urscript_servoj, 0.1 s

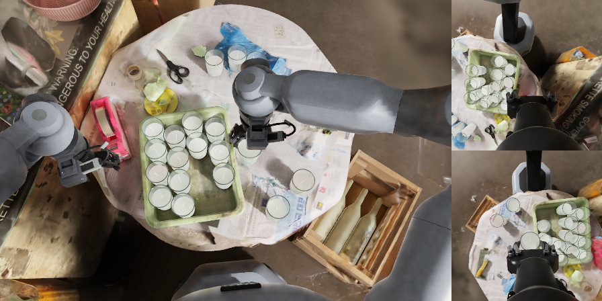R joints -132 -63 92 96 5 24 -70, 454 -78 192, 0 0 -100, 4 100 0, 70. L joints 116 24 -76 -108 3 -37 69, 404 314 211, 0 0 -100, -25 97 0, 77. Camera 130 19 1038, 35 -3 -94, -10 -100 0
servoj([-2.3000, -1.1071, 1.6041, 1.6774, 0.0943, 0.4146, -1.2275]) # right
rq_move(57) # right
servoj([2.0184, 0.4232, -1.3350, -1.8855, 0.0451, -0.6518, 1.2120]) # left
rq_move(35) # left

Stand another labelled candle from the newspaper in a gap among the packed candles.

servoj([-2.3112, -1.2651, 1.6265, 1.6060, 0.1398, 0.3880, -1.2219]) # right
rq_move(108) # right
rq_move(37) # left
